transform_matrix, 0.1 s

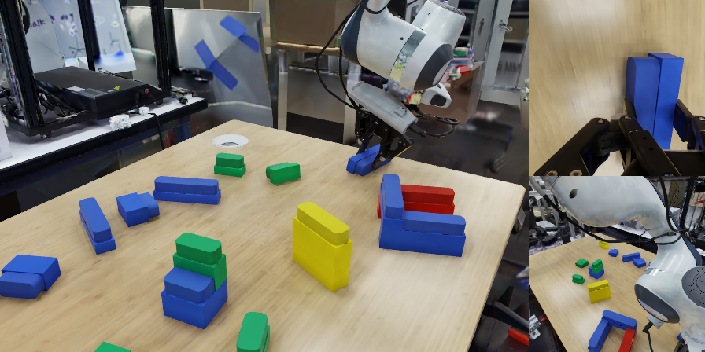R 526 -351 29, 36 0 -93, 93 0 36, 38. Camera 44 475 432, 63 -64 -44, -72 -70 0
matrix: 0.001 0.933 0.361 0.526 1.000 0.000 -0.003 -0.351 -0.003 0.361 -0.933 0.029; gripper: 0.038

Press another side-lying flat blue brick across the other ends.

matrix: 0.002 0.933 0.361 0.525 1.000 -0.001 -0.003 -0.351 -0.003 0.361 -0.933 0.048; gripper: 0.000
